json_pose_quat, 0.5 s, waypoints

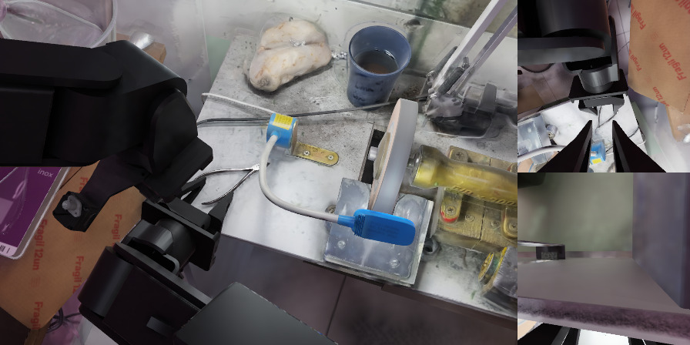R 572 60 12, 92 -19 -34, 20 98 2, 39. L 500 82 157, -3 1 -100, 36 93 0, 19. Camera 275 -99 723, 43 14 -89, 31 -95 0
{"right": {"position": [0.572, 0.060, 0.012], "rotation": [0.571, 0.088, 0.814, -0.052], "gripper": 0.039}, "left": {"position": [0.500, 0.082, 0.157], "rotation": [0.018, -0.184, -0.983, -0.004], "gripper": 0.019}}

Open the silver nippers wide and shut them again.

{"right": {"position": [0.572, 0.060, 0.011], "rotation": [0.571, 0.088, 0.814, -0.051], "gripper": 0.000}, "left": {"gripper": 0.020}}
